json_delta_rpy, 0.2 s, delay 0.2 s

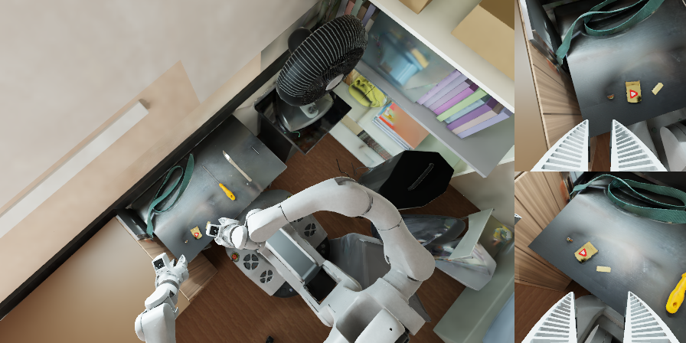R 530 150 131, 34 23 -91, 57 -82 1, 69. L 557 349 146, 30 -9 -95, -30 -95 -1, 28. Camera 415 35 1300, 15 -15 -98, -70 -71 0

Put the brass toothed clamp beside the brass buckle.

{"done": true}
